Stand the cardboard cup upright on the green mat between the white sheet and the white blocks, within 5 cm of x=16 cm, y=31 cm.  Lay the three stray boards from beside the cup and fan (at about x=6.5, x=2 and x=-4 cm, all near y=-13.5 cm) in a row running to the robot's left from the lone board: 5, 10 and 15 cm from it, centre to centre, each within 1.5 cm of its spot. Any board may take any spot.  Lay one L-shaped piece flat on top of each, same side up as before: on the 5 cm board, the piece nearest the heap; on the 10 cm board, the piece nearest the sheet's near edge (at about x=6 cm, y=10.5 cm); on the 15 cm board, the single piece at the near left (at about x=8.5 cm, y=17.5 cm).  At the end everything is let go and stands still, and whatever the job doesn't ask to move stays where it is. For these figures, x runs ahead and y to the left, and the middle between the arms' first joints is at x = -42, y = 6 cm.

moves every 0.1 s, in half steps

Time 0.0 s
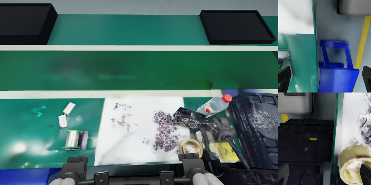C564 R545637234498600498497502600089e604550183 L454639232498600500506500400089e403550178

R517496496500488500500 L519500504500508500500
R538490491502476499500 L538498506500514500500
R557486488502476496500 L560498510499522498500
R555482492502476496500 L568496514500526500500
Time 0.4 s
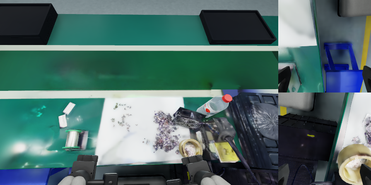C564 R550636232497600498480502598089e605544176 L462639233498600500494500400090e405552183

R542486491501480497500e494452460 L560496513500522500500e529494546
R542488491501482497500e493456461 L562494513500522500500e533490548
R547480504506480498500 L564490522503524501500
R543480507508480497500 L570490520502526499500
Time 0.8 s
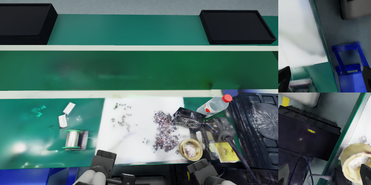C564 R556634228497600496463502593089e604537168 L475638236498600501477500403090e412552192

R551488497504482495460 L567498510497526499460
R547486494503478498460 L566500511498526501460
R547486494503480498460 L564496512500524500467
R550488495502482496476 L567494512500526500487
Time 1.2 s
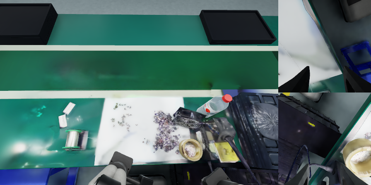C564 R563633226497600497448502585034e604533162 L489638239499600500460500408041e419555201

R548486496503480498492 L568496514500526500500
R547484497505480497500 L565496514500524500500
R548484499505480497500 L566496511500526500500
R545484498504478499500 L568496514500526500500
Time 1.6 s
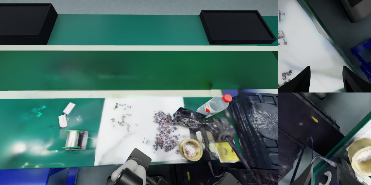C564 R571631223498600496434502575030e603531157 L502638241499600500444499417040e427557208

R544484501506480498500 L566494515500524500500
R543484499505480497500 L567492517502524499500
R544484497503478498500 L569492516502526499500
R543486499504480499500 L566494515500524500500
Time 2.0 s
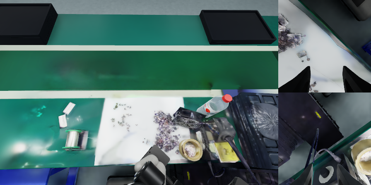C564 R577629221499600496423501564030e603529155 L514637243500600500431500428040e435558213

R539488500504484499500 L568494514500524500500
R533488499504486499500 L569494516500526500500
R530488498504488499500 L567494512500524500500
R521490502503494498500 L567494512500524500500
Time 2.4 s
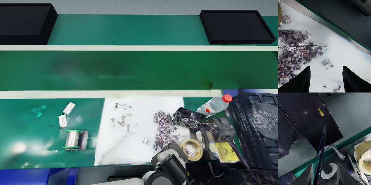C564 R583628220499600497416500554030e602528153 L529636247499600500418500443040e447560218

R512492507 L571496512499526498500
R507494507 L566496511499524498500
R506494505 L564500509499528498500e560498510
R507494507 L566506511500532500500e566498508
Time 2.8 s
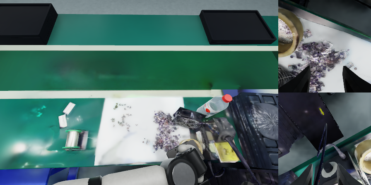C564 R584627220499600498416501554030e602528153 L542637250499600500408499461040e458562220

R506496505 L546502510502520499500
R504498502 L543508502501508497500
L541516506501504497500
L539520507
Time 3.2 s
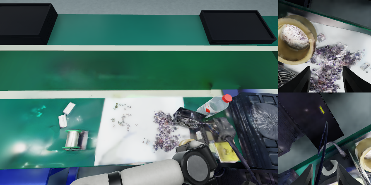C564 R584627221500600498416501554030e602528153 L550640251499600500405499468040e467564221

L532510500
L520512501
L514516503
L508520502e513502498
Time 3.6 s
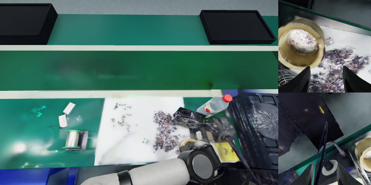C564 R584627221500600499416500554030e602528153 L553642252500600500405500468040e471566221

L507516500e513498498
L505514497
L506508501
L504510499
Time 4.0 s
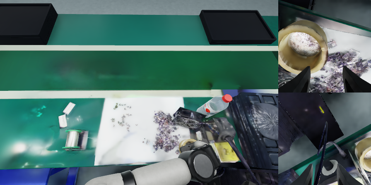C564 R584627221500600499416500554030e602528153 L554644252500600501405500468040e472566220

L503512501
L503514498
L502510499
L502504499
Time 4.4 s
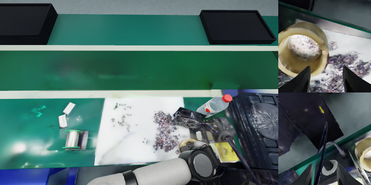C564 R584627221500600499416500554030e602528153 L555646251500600500405500468040e473567220

hold
hold
L499520503
L498538504
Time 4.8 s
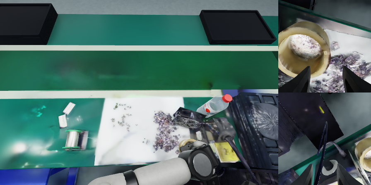C564 R584627221500600499416500554030e602528153 L555648252500600501405501468040e474568220

L497546499
L501542497
L503536498
L503534498
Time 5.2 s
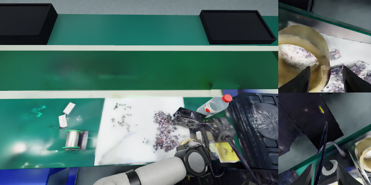C564 R584627221500600499416500554030e602528153 L554657252500600500405500468040e476572219

L503518498500502500461
L503504498500502500461
L503498498499500498477
L500498500500500500489
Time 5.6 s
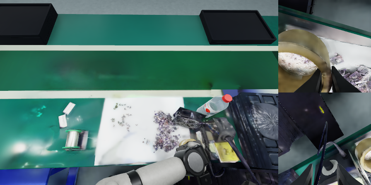C564 R584627221500600499416500554030e602528153 L555658252500600500405500469012e476573219

L500498500500500500490
L500500500500500500490
L498480501
L500462500
L499438503
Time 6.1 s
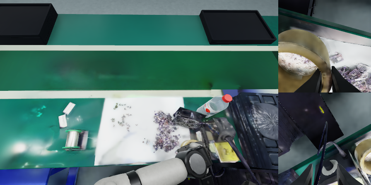C564 R584627221500600499416500554030e602528153 L556654251501600500404501470012e476571219

L496424508
L494450509
L492484506
L491500501
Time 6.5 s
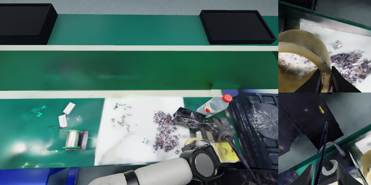C564 R584627221500600499416500554030e602528153 L556645252501600501405502470012e474566220

L489502502
L493502500
L493502500
L496500501
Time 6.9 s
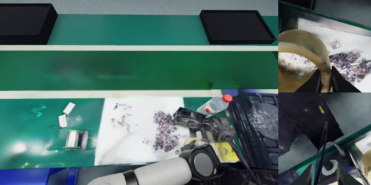C564 R584627221500600499416500554030e602528153 L555646252501600501405501470012e474566220

hold
hold
L480500506500494500490
L460500513500488500490
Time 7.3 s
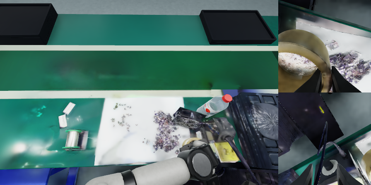C564 R584627221500600499416500554030e602528153 L553646252501600500406500467012e471566220

L438502523500482500490
L428500530500480500490
L434498528502482499490
L436498527503480501490
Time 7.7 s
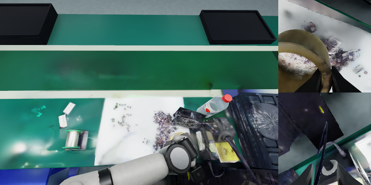C564 R584627221500600499416500554030e602528153 L539646257499600499411499454012e461565220

L435496525502480499490
L433498526502480499490
L454498522503486498490
L456496521503488498490
